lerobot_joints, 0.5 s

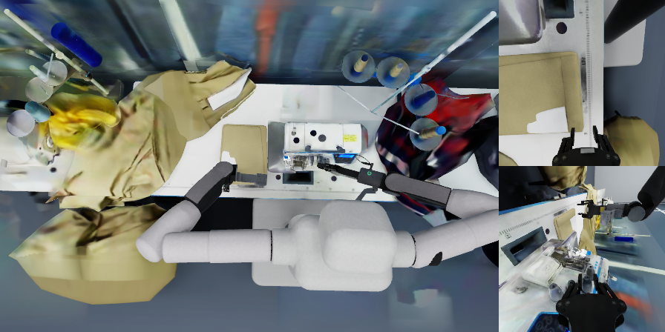R joints 82 72 -129 -129 -39 -4 -14, 274 -10 203, 29 90 -32, 7 32 95, 22. L joints -94 92 132 -126 6 35 -58, 215 353 57, -2 6 -100, -100 2 2, 38. Camera 79 250 1416, 15 1 -99, 3 -100 0
{"right_j1.pos": 82.3, "right_j2.pos": 72.3, "right_j3.pos": -128.9, "right_j4.pos": -128.7, "right_j5.pos": -39.5, "right_j6.pos": -3.8, "right_j7.pos": -13.6, "right_grip.pos": 32, "left_j1.pos": -94.1, "left_j2.pos": 92.4, "left_j3.pos": 131.7, "left_j4.pos": -126.2, "left_j5.pos": 6.2, "left_j6.pos": 34.6, "left_j7.pos": -57.6, "left_grip.pos": 55}

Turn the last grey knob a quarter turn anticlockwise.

{"right_j1.pos": 81.7, "right_j2.pos": 73.1, "right_j3.pos": -129.7, "right_j4.pos": -130.2, "right_j5.pos": -40.9, "right_j6.pos": -2.6, "right_j7.pos": -13.6, "right_grip.pos": 29, "left_j1.pos": -94.1, "left_j2.pos": 92.4, "left_j3.pos": 131.7, "left_j4.pos": -126.2, "left_j5.pos": 6.2, "left_j6.pos": 34.6, "left_j7.pos": -57.6, "left_grip.pos": 54}
